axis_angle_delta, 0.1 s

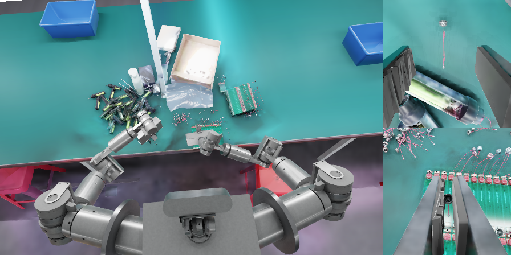R 540 -51 95, 75 6 -66, 9 -100 1, 6. L 518 238 52, 0 0 -100, -66 75 0, 42. Camera -105 10 1381, 46 -2 -89, -8 -100 -2

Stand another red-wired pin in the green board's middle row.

right position: -1.0 -0.1 -2.2; rotation: 0.93 0.32 -0.18 0.6; gripper: 0.4
left position: 0.0 0.0 0.0; gripper: 4.2
